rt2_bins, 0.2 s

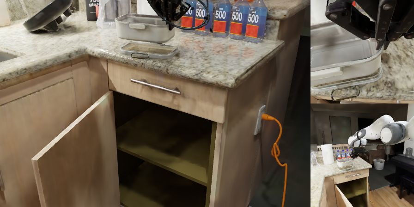R 853 126 110, 36 15 -92, 3 -99 -15, 5. Camera -39 -345 328, 78 46 -43, 51 -86 0

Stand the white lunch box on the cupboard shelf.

0 128 128 128 128 128 128 255
